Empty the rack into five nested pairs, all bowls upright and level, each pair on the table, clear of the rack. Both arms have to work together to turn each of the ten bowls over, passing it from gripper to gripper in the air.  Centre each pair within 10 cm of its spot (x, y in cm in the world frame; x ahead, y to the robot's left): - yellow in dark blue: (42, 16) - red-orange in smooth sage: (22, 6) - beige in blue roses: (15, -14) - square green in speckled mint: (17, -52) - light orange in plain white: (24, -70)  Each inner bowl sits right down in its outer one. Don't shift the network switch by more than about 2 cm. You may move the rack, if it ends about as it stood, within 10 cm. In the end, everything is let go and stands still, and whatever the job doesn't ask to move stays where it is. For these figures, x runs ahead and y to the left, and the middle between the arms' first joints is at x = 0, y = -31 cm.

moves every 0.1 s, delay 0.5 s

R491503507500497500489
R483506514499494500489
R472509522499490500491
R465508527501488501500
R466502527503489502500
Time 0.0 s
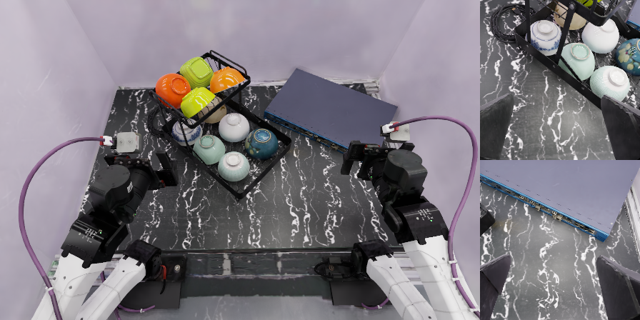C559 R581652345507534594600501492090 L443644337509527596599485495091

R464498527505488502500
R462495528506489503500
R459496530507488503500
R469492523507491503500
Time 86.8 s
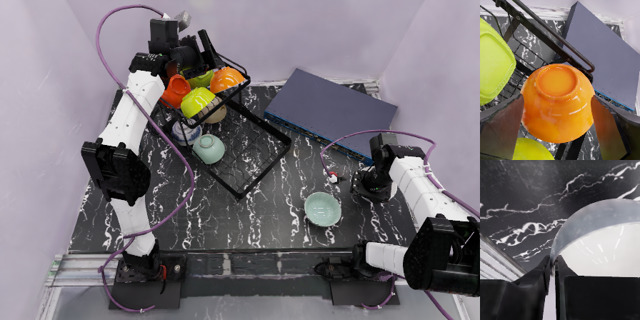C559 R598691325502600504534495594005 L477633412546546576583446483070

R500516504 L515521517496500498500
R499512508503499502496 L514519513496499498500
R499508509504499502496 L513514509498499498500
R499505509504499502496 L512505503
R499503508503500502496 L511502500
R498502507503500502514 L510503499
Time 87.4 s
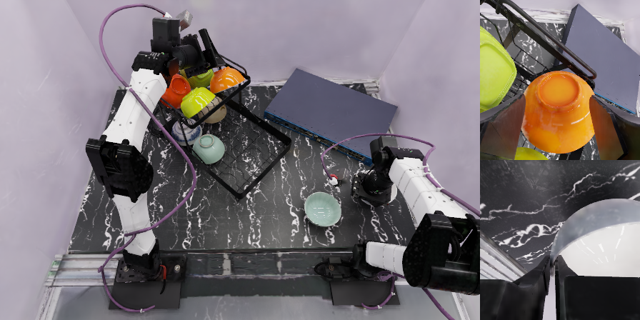C559 R598694324502600502535498594005 L477634415546545576582446482067

R498502506502500502509 L508503499
R498501506502500502508 L507504500
R498501504 L507504500
R498501503 L506504500
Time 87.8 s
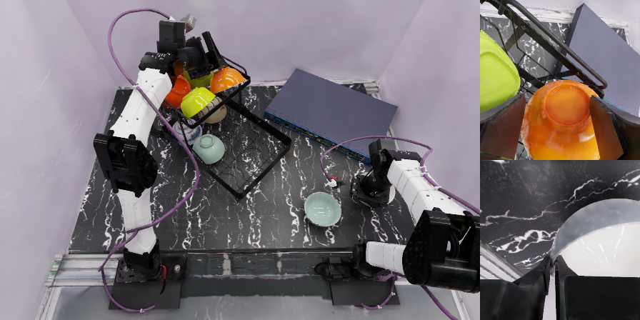C559 R598697324501600502534498594005 L479639418545547576583445485067

R498501503 L506505499
R499500502 L504505499
R499500502501500500508 L501502499499500500493
R500499501501500500508 L500498500500500500493
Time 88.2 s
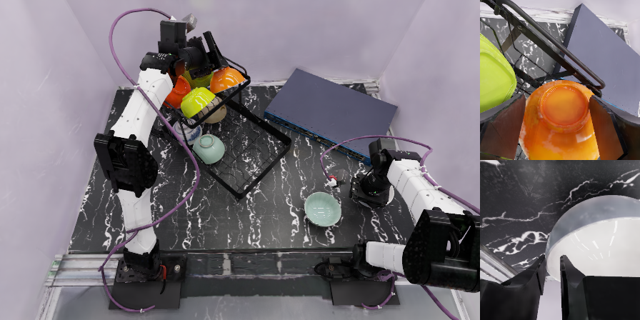C559 R598697325501600503534497594015 L480638418545547576582445485067

R500499500500500500506 L499498500500500500495
hold
R500500498
R500500498
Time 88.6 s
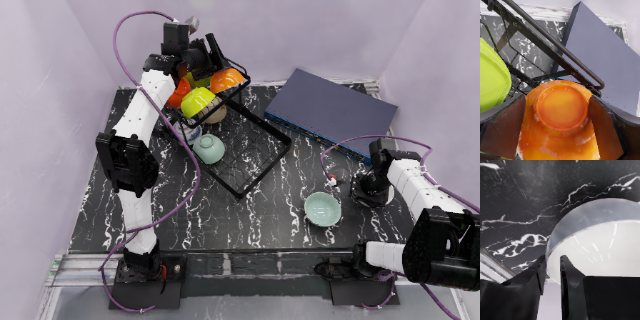C559 R598697325500600504534497594015 L481640418546547575582444485066

R500497497
R500494497
R500487497 L499499499500500501488
R500480498 L500499499500501501488
R498478500501500501500 L500500500500501501478
R495480500502500502500 L500502500499501501482
R492484498502500503509 L500496500500501500482
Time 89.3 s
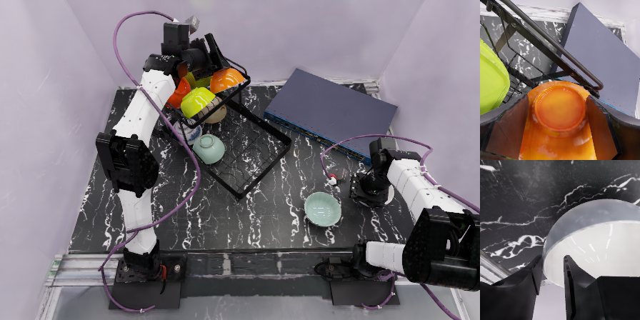C559 R598697326500600505534495594022 L481640418546547576581444485060

R490486498502501504509 L500491500500501500482
R483483500504501506506 L500484501
R478480500505502507500 L500478501
R468474500507503511500 L500478500501501499490
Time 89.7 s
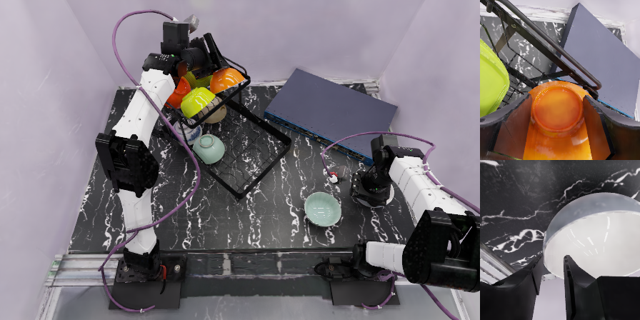C559 R598694326499600505534496594022 L481639418546547576582444485053

R461470500508504514500 L500482496501500498490
R456469498508504517500 L500483494501500496490
R453470497507505518500 L500480494501499494490
R452471496506505519500 L500466490503498491490
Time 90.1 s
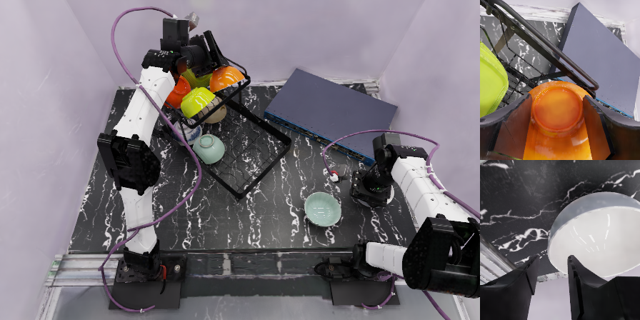C559 R596691326496600506534496594030 L481637419546547575582444486053

R451471496506506519500 L500451487506497487490
R456472497505506518500 L502438481508496483490
R460473497505506517500 L503426475510495480490
R472480498503505513500 L503432477511496483490
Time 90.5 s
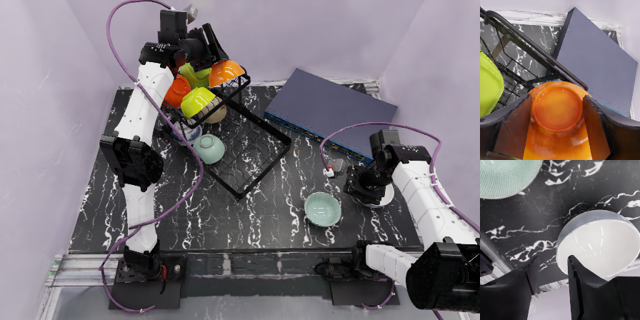C559 R586684326485598514535492593030 L481633419546547576582444485053

R476483499503504512500 L504433479512497483490
R471479500504504514500 L509444477510495480490
R463473501506504516500 L515453471507493475490
R456466502509503519500 L522463463505492472490
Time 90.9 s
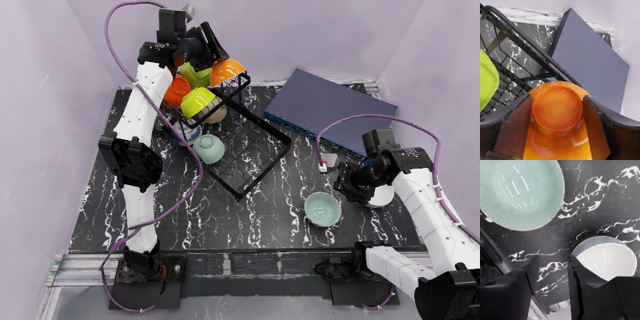C559 R573677325470593521538492592030 L482629417546546576578439489053

R455463504510504521500 L526460458508490470490
R467470506508504517500 L518457470510491475490
R469471507507504516500 L514463473510490475490
R469471507507504516500 L512471476510489475490
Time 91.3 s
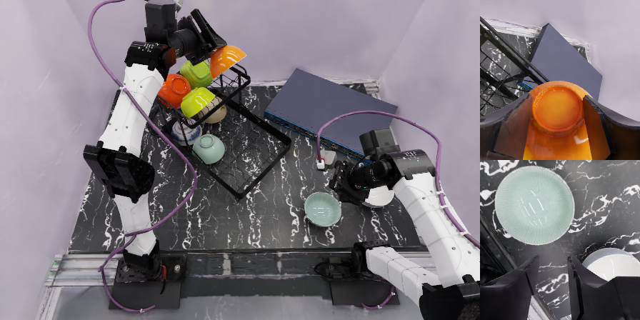C559 R566674323462590522542495591030 L482617412547535581570430490053

R469471507507503515500 L509485476507490477490
R468468506509503516500 L512488471506490477490
R469467507509503517500 L513484469507491476490
R469466507509503517500 L510485467507490475490
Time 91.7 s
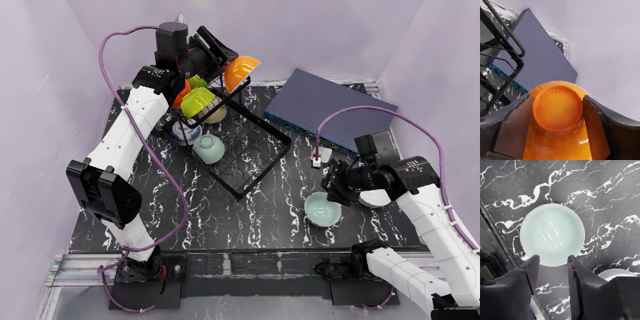C559 R556667322450582527544496590030 L491617399548529583556417496053

R470466507508503517500 L508486465507490475490
R470466506508503517500 L506487466507489474490
R470466506508502517500 L506491466507489474490
R470465506508502517500 L504494466506489474490
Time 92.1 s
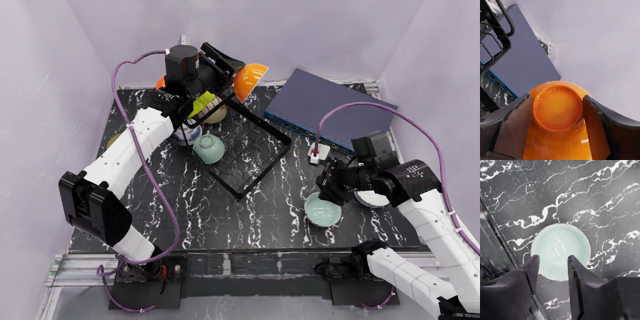C559 R549663322443576531545498589030 L496621391545523586544410501053

R472465506508503517500 L502496467506489474490
R473466506508503517500 L499497467506489474490
R479471507507504514500 L495489477506491477490
R480471508507504514500 L493489477506491477490
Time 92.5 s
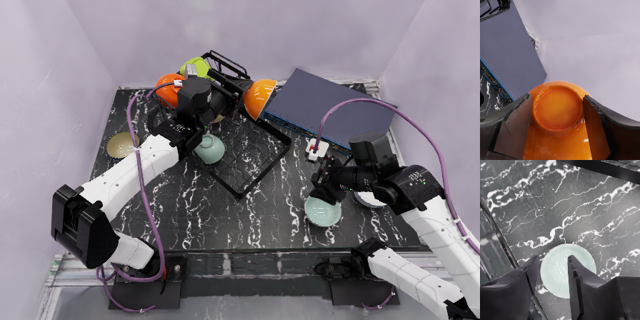C559 R542658322435568534546500589030 L502627380542517589531405504053

R480472508507504514500 L493491475505491476490
R477471507507504515500 L493499467504491475490
R482475506507503512500 L495497472504493479490
R483476506506504512500 L492495475503493479490
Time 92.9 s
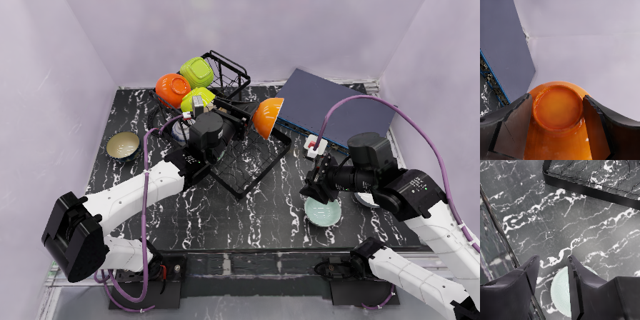C559 R535652321427558536546502589030 L507636368539512591517402506053

R484479507505504512500 L488492479504492479490
R484479506505504512500 L488496478503493480490
R485480506505503511500 L490498478502494481490
R489482506505503510500 L489492486502495484490
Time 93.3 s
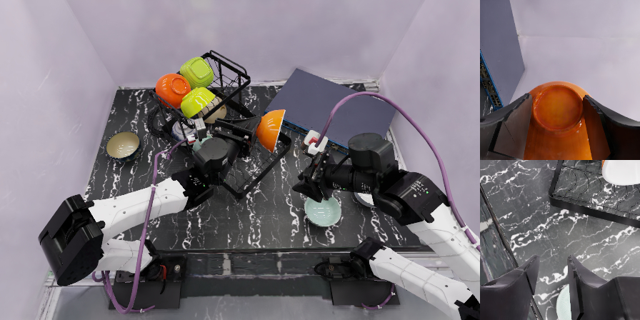C559 R530646321422550538546504589030 L509641360536507593505400506053

R490483506505503509500 L489492490502495485490
R491484505505503508500 L489495491502496487490
R491484504504503508500 L491498489501497488490
R492485504504503508500 L492501489500498490490
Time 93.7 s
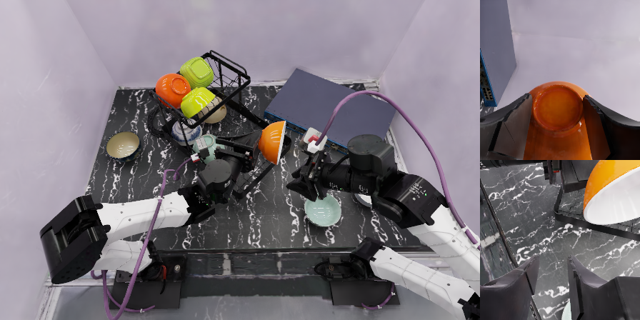C559 R526643321419544539546505589030 L509645352533503594494400505053

R493485505504503508500 L493501491500498491490
R492486505504503508500 L493503492500498491490
R492485504504503507500 L493504491500498492490
R493487504504502507500 L494504493500498493490
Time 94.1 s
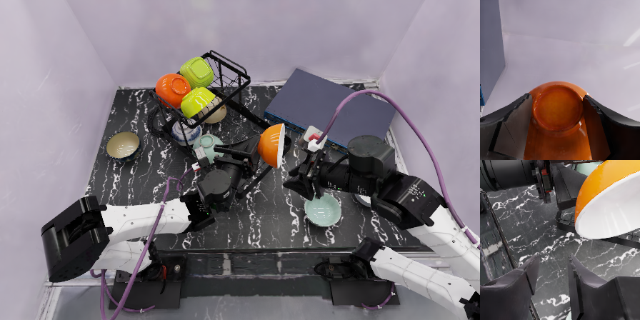C559 R524640321418540540546506589030 L508644349530500595486401504053

R495488504504503506500 L494503495500498494490
R496489505504503506500 L494501497500498494490
R497490505503503505500 L494501498500499495490
R497490504503502505500 L495502498500499496490
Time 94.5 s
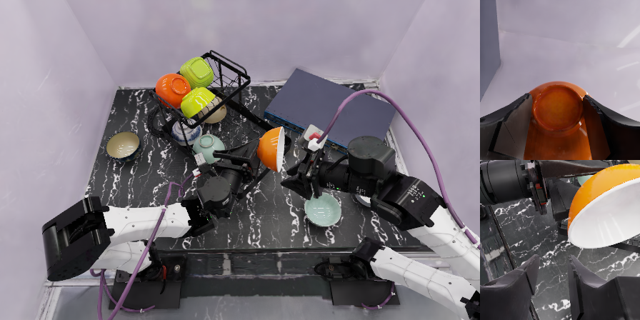C559 R522639321417537541547506588030 L508645347529498596482402504053

R497490504503502505500 L495503498500500496490
R497491504503502504500 L496502498500500497490
R498493503502501503500 L498500499
R498495502 L499498499
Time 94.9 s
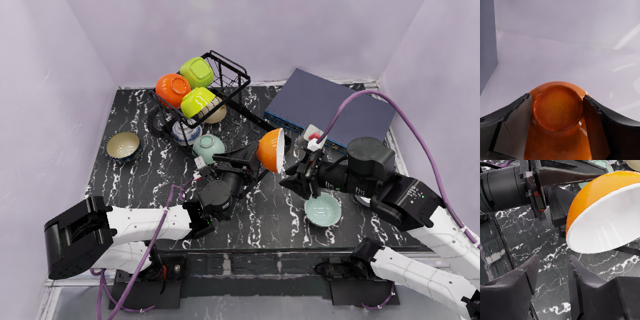C559 R522638321416536542547506588030 L508645346528497596479402503053

R499498501
hold
hold
hold
